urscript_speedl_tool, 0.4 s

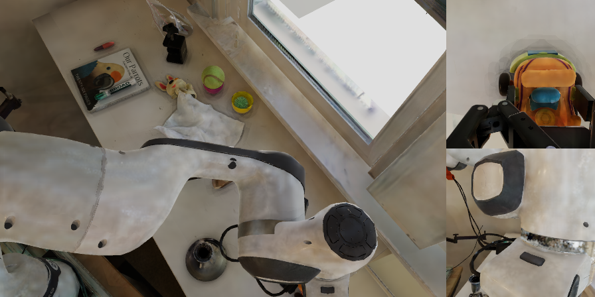R 152 765 100, 1 100 0, 70 -1 71, 65. Camera 812, -1 90 44, 100 1 0

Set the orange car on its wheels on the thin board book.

speedl(in_tool([0.229, 0.074, -0.130, 0.00, 0.02, -0.29]), a=5)
rq_move(113)
